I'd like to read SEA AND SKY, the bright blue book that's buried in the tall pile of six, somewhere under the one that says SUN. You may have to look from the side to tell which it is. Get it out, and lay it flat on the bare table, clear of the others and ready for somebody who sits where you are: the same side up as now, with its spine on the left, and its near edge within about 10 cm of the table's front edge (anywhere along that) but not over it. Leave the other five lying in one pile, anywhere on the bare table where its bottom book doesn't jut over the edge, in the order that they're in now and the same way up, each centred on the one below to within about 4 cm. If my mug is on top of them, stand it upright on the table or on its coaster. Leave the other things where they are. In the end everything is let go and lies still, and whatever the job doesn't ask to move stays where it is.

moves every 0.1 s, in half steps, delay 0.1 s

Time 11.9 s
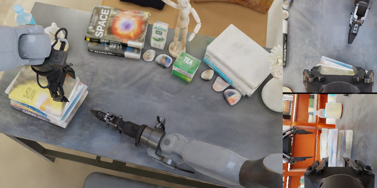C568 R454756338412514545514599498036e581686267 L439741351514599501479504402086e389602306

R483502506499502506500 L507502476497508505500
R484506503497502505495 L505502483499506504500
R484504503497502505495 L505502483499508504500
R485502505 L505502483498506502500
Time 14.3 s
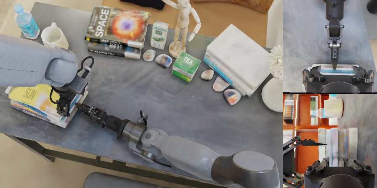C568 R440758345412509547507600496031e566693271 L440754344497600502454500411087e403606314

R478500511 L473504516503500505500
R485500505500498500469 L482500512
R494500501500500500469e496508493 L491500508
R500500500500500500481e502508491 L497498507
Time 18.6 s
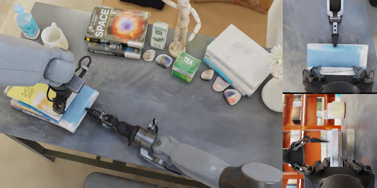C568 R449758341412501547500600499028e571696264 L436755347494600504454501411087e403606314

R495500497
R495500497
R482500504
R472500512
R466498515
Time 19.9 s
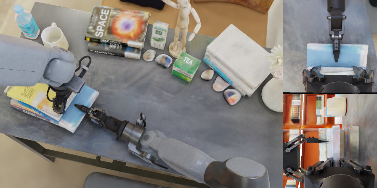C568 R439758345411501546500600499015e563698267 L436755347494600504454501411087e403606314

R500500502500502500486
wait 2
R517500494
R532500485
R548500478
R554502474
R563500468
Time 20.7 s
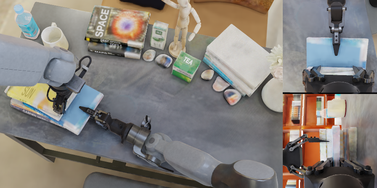C568 R445758342412501547501600499015e568697265 L437755347494600504454501411087e403606314

R570500465
R548500476e541496473
R548500476e539496471
R559500469
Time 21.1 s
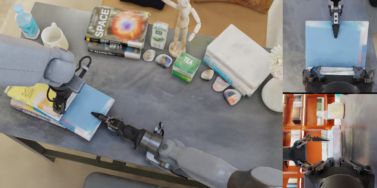C568 R456758336412501547501600499015e578695260 L437755347494600504454501411087e403606314

R548500476
R550500475
R559498467
R546500474
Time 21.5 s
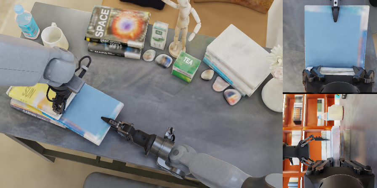C568 R465758332412501547501600499015e584693256 L436755347494600504454501411087e403606314

R546498474
R554498466
R546498474
R538498478
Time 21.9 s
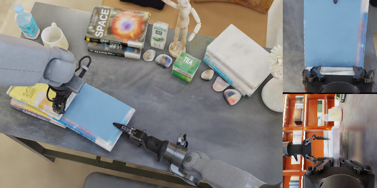C568 R474758327412501547501600499015e591690252 L436755347494600504454501411087e403606314

R536496476
R538496476
R530496479
R523496483
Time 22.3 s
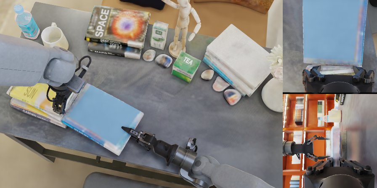C568 R482758324412502547501600499015e595688249 L436755347494600504454501411087e403606314

R515492485
R509490486
R508490488
R508490488
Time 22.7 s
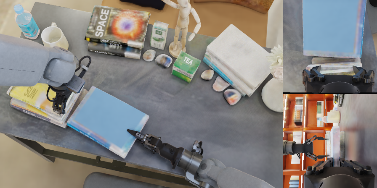C568 R486759321412502548502600498015e597686247 L436755347494600504454501411087e403606314

R508490488
R506490489
R504490491
R500490492
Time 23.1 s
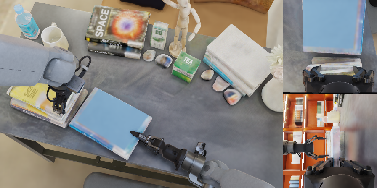C568 R488758320412502548502600498015e598686246 L436755347494600504454501411087e403606314

R497490495
R495490495
R493490495
R493490495
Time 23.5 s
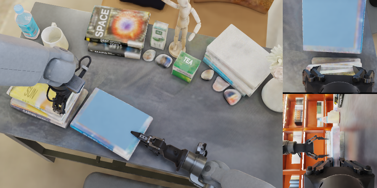C568 R489758320412502548502600498015e599685246 L436755347494600504454501411087e403606314

R495494497
R498496498
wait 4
R507500496500510500490 L506478499497500496500
R517500494500520498490 L509456496496500493500
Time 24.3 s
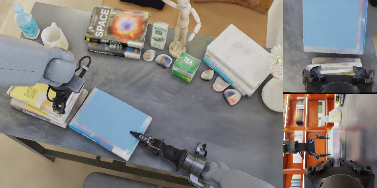C568 R488757320412501548501600499015e599685245 L436754346494600503454500411087e403606313

R526502488498526498490 L508436500496500491500
R530500490496528499490 L502430498494500491500
R523502491496522499490 L500444502496500493500
R525500491498524498490 L500448502498500492500
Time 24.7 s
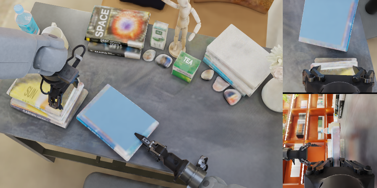C568 R492757318422503563502600498015e602686238 L437742347500600500453500412087e397599308

R533500491498532498490 L498442498496500491500e460478467
R540502486496534499490 L498460502499500494500e471488478
R541504481495534497490 L503488504
R551504481495536497490 L504500497
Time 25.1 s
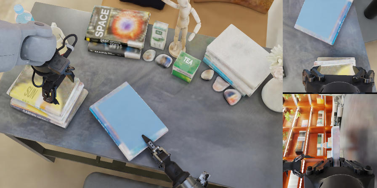C568 R501757316441505581503600496015e603687229 L437734347505600498453501412087e392595304

R557502478496534499490
R564504476496532499490
R569506479494530499490
R554504485496522499490
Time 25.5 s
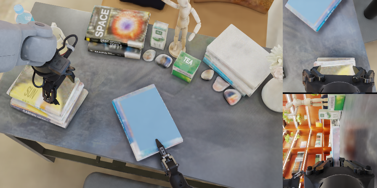C568 R513758312463509592502600491015e604688220 L437734347505600498453501412087e392595304

R554502485498518498490e503500446
R566502482498522498490e503498436
R577510480496526499490
R575510478494524499490
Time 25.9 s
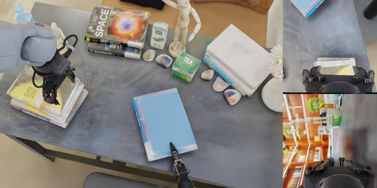C568 R524758310475510596501599489015e605688211 L437734347505600498453501412087e392595304

R572504481496522499490
R572502481497522496490e498494441
R572504481495524497490e492496434
R577508476496526499490
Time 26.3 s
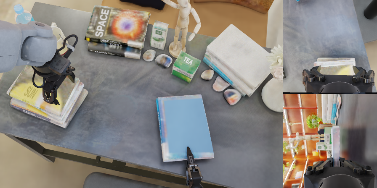C568 R538759306492513599499599486015e605686203 L437734347505600498453501412087e392595304

R546506484498514498490
R515502495
R504498501
R502498502
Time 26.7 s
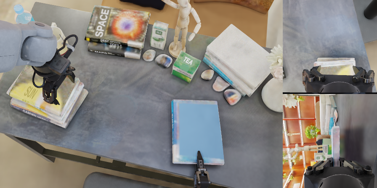C568 R545760303500515599498599485015e605685198 L437734347505600498453501412087e392595304

hold
R504500501
R502500502
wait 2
R526496499494506499490
R550494496488514501490
R564488495486516501490
R564488495484516501490
R548496496489512498490e506480468
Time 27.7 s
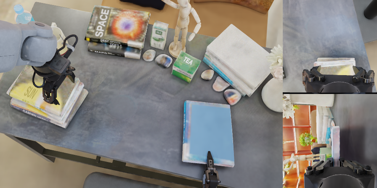C568 R557759302511526596496597474015e607680195 L437734347505600498453501412087e392595304

R528504498494508499490e493498465
R511514492490506502515
R498516492486502503515
R499520494482500504523
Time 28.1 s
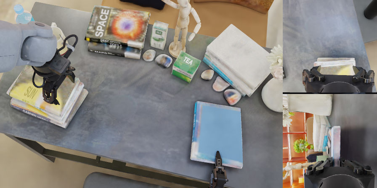C568 R560760302514532594496595469025e608678192 L437734347505600498453501412087e392595304

R499520496480500504515e503486485
R499522494480500504513e500492480
R500526490480502504507
R500500500500500500500
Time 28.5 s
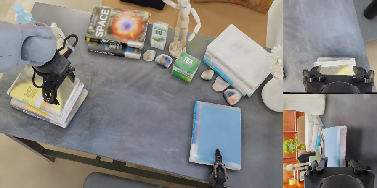C568 R560763302514539591495592462044e609677191 L437734347505600498453501412087e392595304

R500500500
R500504498
R500504498
R500504498
R500504498e486508474
R500504498e473516448
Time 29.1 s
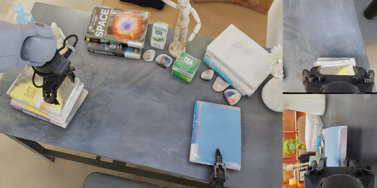C568 R560762303513538591496592462045e607677189 L437734347505600498453501412087e392595304

R501504494e462520436
R500506492e457520433
R500506492e453520430
R504508491e446520426
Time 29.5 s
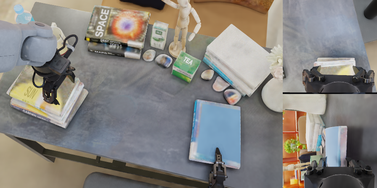C568 R559762303513538592494593463045e603680181 L437734347505600498453501412087e392595304

R508508490e439520423
R512506489e433520424
R512508491e429520427
R512506491e424520430
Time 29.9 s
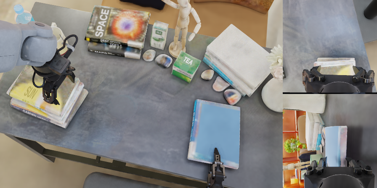C568 R558762303513538592494593463045e594683171 L437734347505600498453501412087e392595304

R512506491
R514506491
R507504496
R504502499
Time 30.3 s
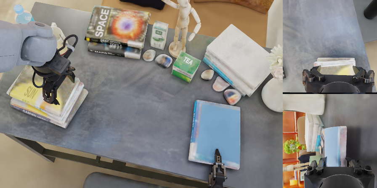C568 R560762302514538591494592462045e588685165 L437734347505600498453501412087e392595304

hold
hold
hold
hold
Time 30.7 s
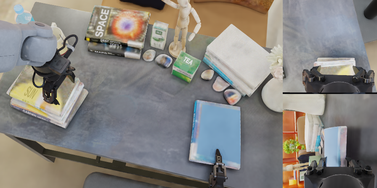C568 R560762302514539591495592462045e586686164 L437734347505600498453501412087e392595304

hold
hold
hold
R500510492496500501500
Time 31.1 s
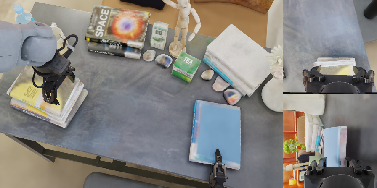C568 R560763302514539591495592462045e586685163 L437734347505600498453501412087e392595304

R499520484490500502500
R498524480484500503500
R498520480482498504500e498490490
R494508471490498502500e489486476
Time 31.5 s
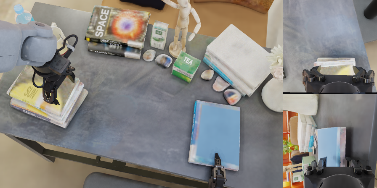C568 R560767299513547587493588454045e587684163 L437734347505600498453501412087e392595304

R496498462
R492502453
R493500455
R490492461500500500511e476480464
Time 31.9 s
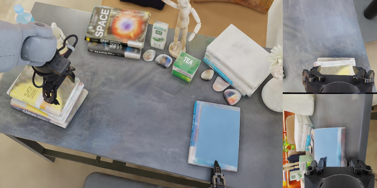C568 R559767292512548587493588452045e585680158 L437734347505600498453501412087e392595304

R485480468502500498511e472482463
R481470475502502500527
R478462484504502501522
R480460490504500501528
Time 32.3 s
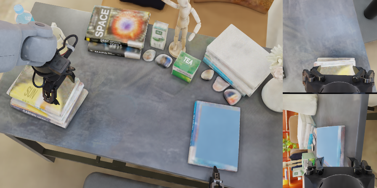C568 R556762287513546588494589454066e581677152 L437734347505600498453501412087e392595304

R481466490502500502518e471488471
R489482494502500500511e471494478
R499498494
R501504496
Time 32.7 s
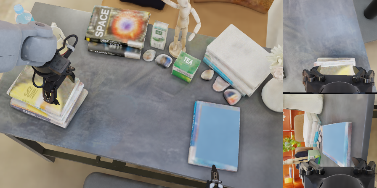C568 R553756286513544589494590457089e578675148 L437734347505600498453501412087e392595304

R499504496
R499504496
R500504498
R500504498
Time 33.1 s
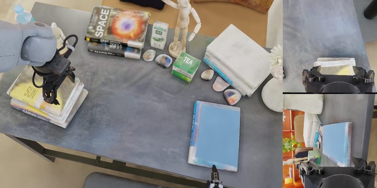C568 R553756286513544589494590457089e578675148 L437734347505600498453501412087e392595304

hold
hold
hold
hold
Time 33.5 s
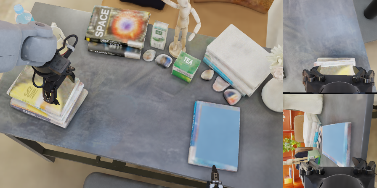C568 R553756286513544589494590456089e578675148 L437734347505600498453501412087e392595304

hold
hold
hold
hold
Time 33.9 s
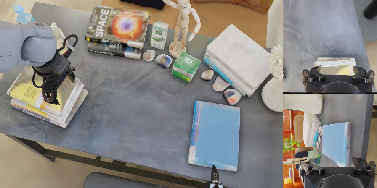C568 R553756286513544589494590456089e578675148 L437734347505600498453501412087e392595304

done
